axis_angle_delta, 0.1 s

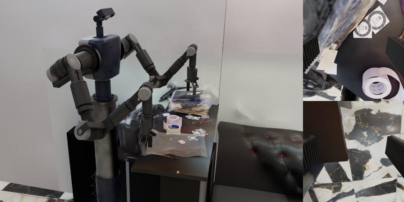R 457 -403 128, -2 2 -100, 1 -100 -2, 74. L 491 406 183, -3 11 -99, 71 -70 -9, 75. Camera 944 -1676 892, -32 88 -34, 94 34 0

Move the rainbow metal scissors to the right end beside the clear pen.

right position: 0.1 0.2 0.0; rotation: -0.15 -0.46 -0.88 0.1; gripper: 7.4
left position: 1.3 -0.3 0.3; rotation: 0.86 -0.37 0.35 2.9
